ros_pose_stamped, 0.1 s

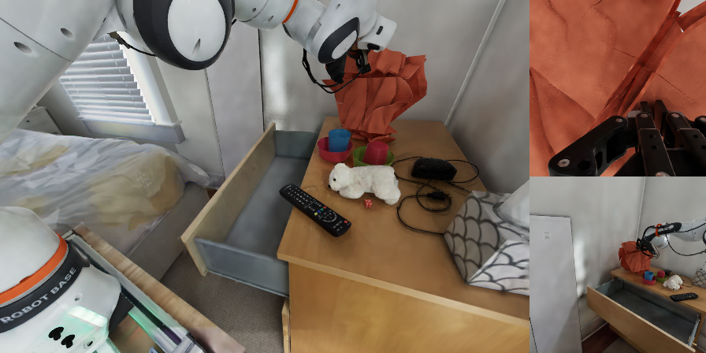R 914 -262 251, 77 2 -64, 54 52 66, 10. Camera 55 -422 421, 65 47 -60, 53 -85 -9
pose: {position: {x: 0.9141, y: -0.2625, z: 0.2510}, orientation: {x: 0.439, y: 0.791, z: 0.215, w: 0.368}}
gripper: {position: 0.0099}

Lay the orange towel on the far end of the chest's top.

pose: {position: {x: 0.9160, y: -0.2593, z: 0.1982}, orientation: {x: 0.444, y: 0.798, z: 0.207, w: 0.350}}
gripper: {position: 0.0000}
